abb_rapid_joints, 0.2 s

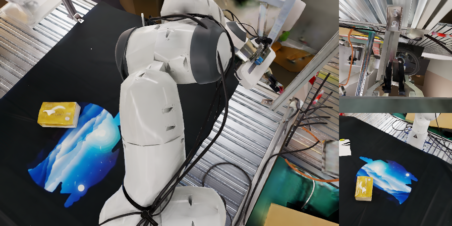R joints -52 45 -30 -104 -45 109 -8, 585 -95 107, -12 -92 -37, 99 -6 -16, 9. Camera 12 -28 859, 33 25 -91, 55 -83 -3
MoveAbsJ [-52.3,45.0,-30.2,-103.5,-45.1,109.4,-8.0], vmax, fine, tool0;
g_MoveTo 9.4;

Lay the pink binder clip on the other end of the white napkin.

MoveAbsJ [-50.0,41.3,-29.8,-104.9,-43.4,108.0,-6.8], vmax, fine, tool0;
g_MoveTo 0.0;
